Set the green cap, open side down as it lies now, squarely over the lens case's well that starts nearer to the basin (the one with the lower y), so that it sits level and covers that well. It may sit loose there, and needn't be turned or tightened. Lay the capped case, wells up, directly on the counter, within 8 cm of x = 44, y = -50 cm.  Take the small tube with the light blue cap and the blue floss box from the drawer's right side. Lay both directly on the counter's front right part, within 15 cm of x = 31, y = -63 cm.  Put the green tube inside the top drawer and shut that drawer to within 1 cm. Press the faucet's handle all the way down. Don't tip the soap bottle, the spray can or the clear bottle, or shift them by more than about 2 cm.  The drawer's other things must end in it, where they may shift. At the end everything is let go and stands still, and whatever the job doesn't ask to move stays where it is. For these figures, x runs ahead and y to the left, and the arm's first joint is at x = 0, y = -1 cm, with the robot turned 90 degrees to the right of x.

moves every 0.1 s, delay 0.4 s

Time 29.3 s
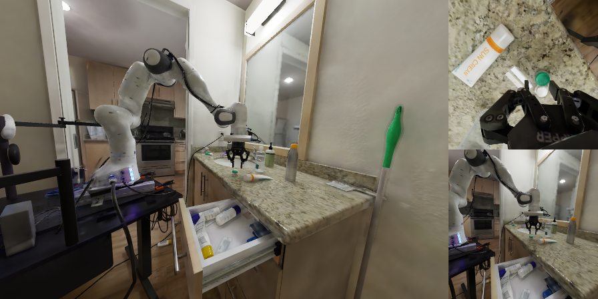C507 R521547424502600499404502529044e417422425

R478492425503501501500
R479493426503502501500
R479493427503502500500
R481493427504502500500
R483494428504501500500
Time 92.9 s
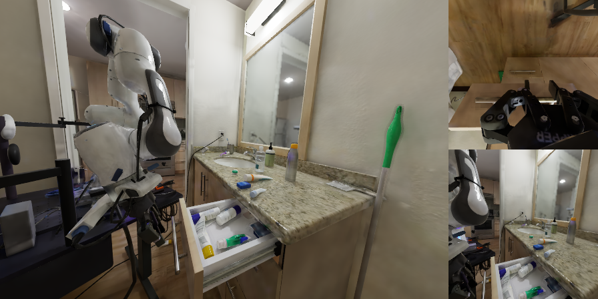C507 R457582339533593517458498591043e407425383

R577506521504500489500
R582506524504500489500
R584506525505500488500
R583506525505500488500
R580506523505500489500
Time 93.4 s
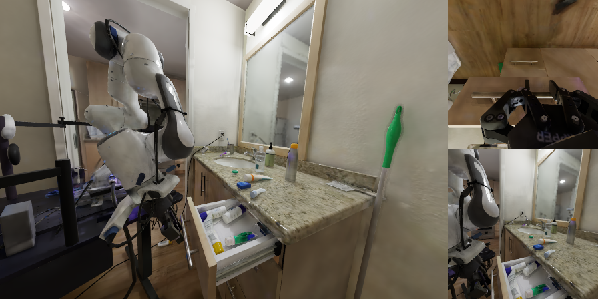C507 R471583344539590519458499591043e411428382

R577507521504500489500
R570506518504500491500
R570504518503500492500
R566500517503500493500
R561497516503500494500
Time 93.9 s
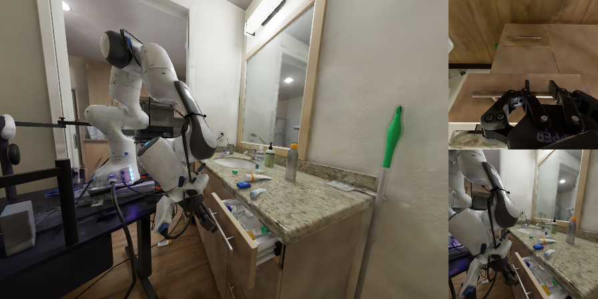C507 R496583356549584524458499591043e417434382

R553496513502501495500
R545496509502502496500
R537498505502502497500
R530501502501503499500
R526503501
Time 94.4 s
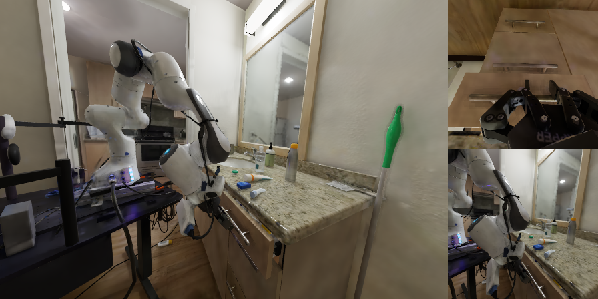C507 R510585362553581526456500590043e423440383

R525503501
R524502501
R521504500
R520505500
R521504501
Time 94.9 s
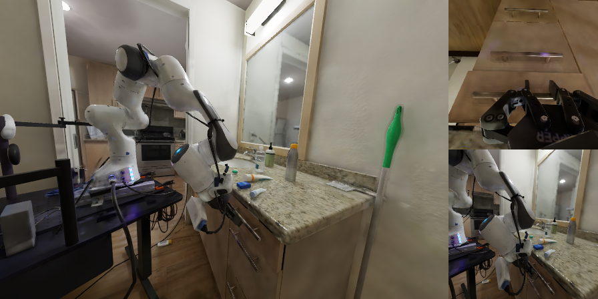C507 R518584365555580526457500590043e425442385

R522504502
R524503502
R525502503
R526501504
R527500505
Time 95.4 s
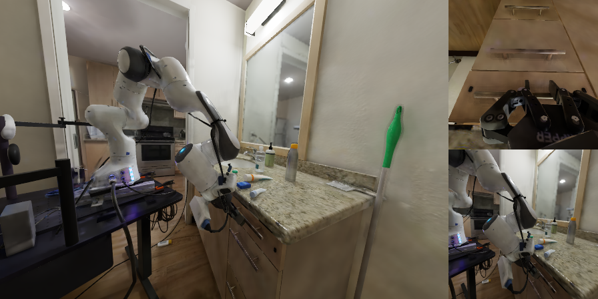C507 R520584366555580525458501591043e426442385

R528499505
R528498505
R527497505502499498500
R527497505502499498500
R527496505502499497500
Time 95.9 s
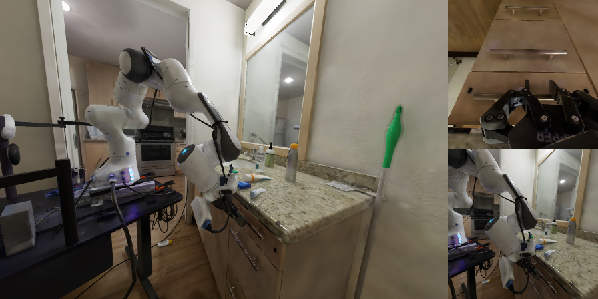C507 R521585366554580524458501591043e427443386

R526496505502500497500
R526496505502500497500
R526495505502500497500
R525494505502500497500
R524493505502499497500
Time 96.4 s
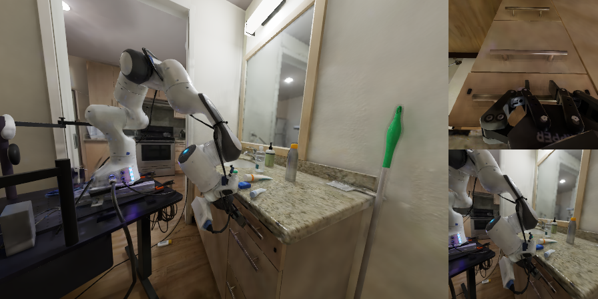C507 R521585366554581524458501591043e428444386

R524492505502499497500
R515489501502499497500
R507486498502500497500
R491480492502500497500
R475474486502500497500
R463470482503499497500
R453470481502499497500
R455475484502499498500
R460480490502499498500
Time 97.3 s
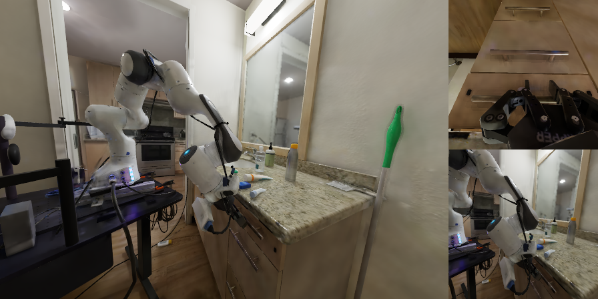C507 R521585365554581524458501591043e427444386

R473485497502499498500
R484489501502498498500
R491492502
R495494502
R495495500
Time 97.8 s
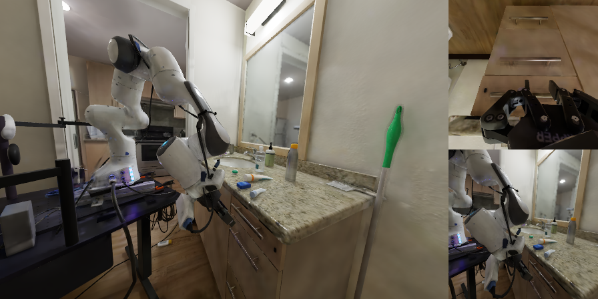C507 R509578358555580524459500591043e420436384

R496495500
R496495499
R497496498
R498497499
hold
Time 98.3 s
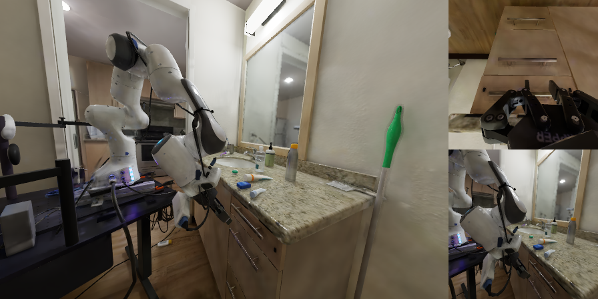C507 R507577359555580526458500591043e419434384

hold
hold
hold
hold
hold
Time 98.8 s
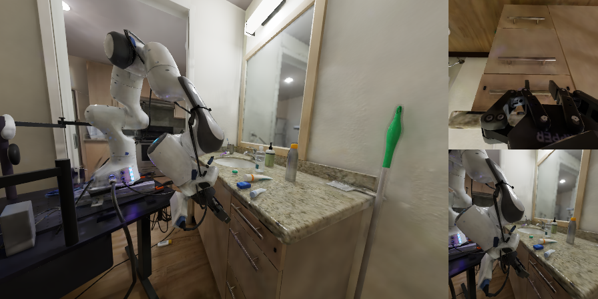C507 R506576359556579527457500590043e418433384

hold
hold
hold
hold
hold
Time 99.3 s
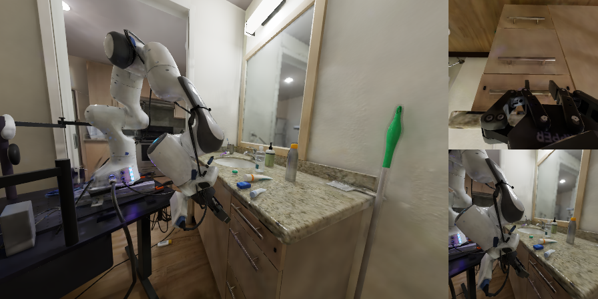C507 R506576359556579527457500590043e417433384

hold
hold
hold
hold
hold
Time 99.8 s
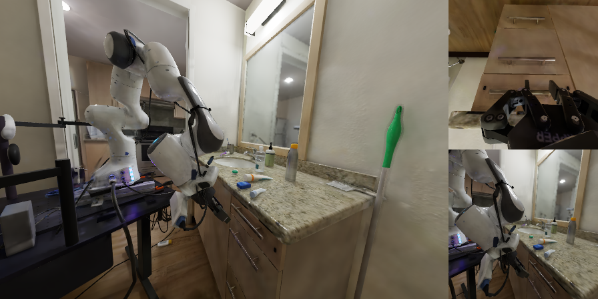C507 R506576359556579527457500590043e417433384

hold
hold
hold
hold
hold
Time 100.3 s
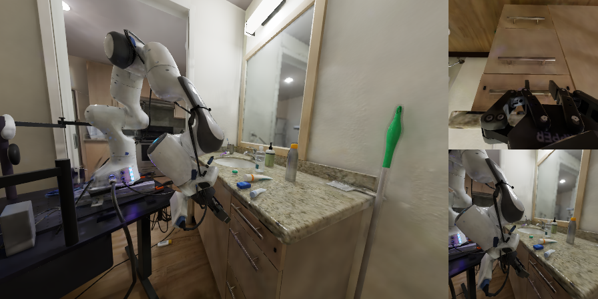C507 R506576359556579527457500590043e417433384

done
